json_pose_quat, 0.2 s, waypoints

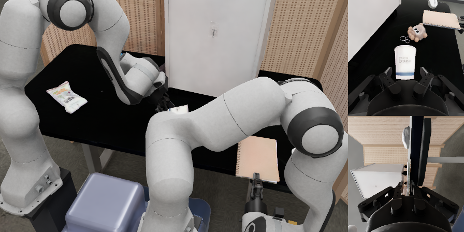R 282 -464 8, 98 20 1, 2 -1 -100, 23. L 473 -64 36, 21 -56 -80, -93 -37 2, 85. Camera -483 -463 936, 69 28 -66, 38 -93 0
{"right": {"position": [0.282, -0.464, 0.008], "rotation": [0.549, -0.549, 0.439, -0.453], "gripper": 0.023}, "left": {"position": [0.473, -0.064, 0.036], "rotation": [0.182, 0.788, -0.530, 0.255], "gripper": 0.085}}

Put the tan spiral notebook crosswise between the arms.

{"right": {"position": [0.289, -0.463, 0.006], "rotation": [0.551, -0.547, 0.446, -0.446], "gripper": 0.000}, "left": {"position": [0.478, -0.070, 0.027], "rotation": [0.175, 0.787, -0.534, 0.254]}}
